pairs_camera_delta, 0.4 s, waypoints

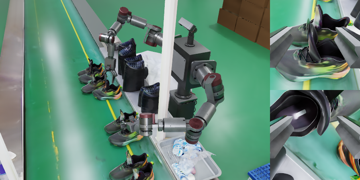R -214 -71 2101, -11 91 41, -92 -25 31, 59. L -46 196 1610, -29 -5 95, 93 -26 27, 59. Camera 1267, 0 -83 -56

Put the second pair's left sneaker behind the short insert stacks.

R: position x=-1 y=+8 z=+3 rotation rx=-0.1 ry=+0.2 rz=+0.3 grip=+1 | L: position x=+0 y=+0 z=+0 grip=+1
